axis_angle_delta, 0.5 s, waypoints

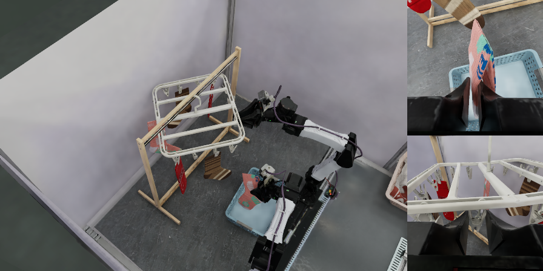R 390 -144 454, 76 62 19, 64 -77 -5, 28. L 196 -14 229, 90 -1 -44, -10 -98 -18, 11. Camera 0 612 1563, 33 -45 -83, -80 -59 0

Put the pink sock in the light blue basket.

right position: 1.2 -2.5 1.0; rotation: 0.05 -0.01 1.00 23.6; gripper: 2.5
left position: -1.1 -1.9 -7.2; rotation: 0.64 0.74 -0.22 10.3; gripper: 0.0
